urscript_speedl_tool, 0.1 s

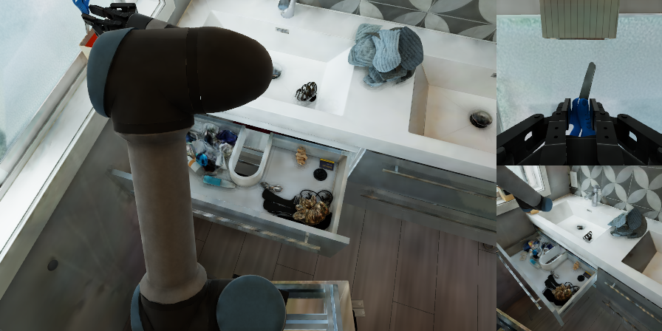R -375 517 649, -93 -7 37, -37 0 -93, 23. Camera 814, -2 90 44, 100 2 0

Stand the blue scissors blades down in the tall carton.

speedl(in_tool([0.109, 0.000, -0.007, 0.00, 0.00, 0.00]), a=5)
rq_move(255)
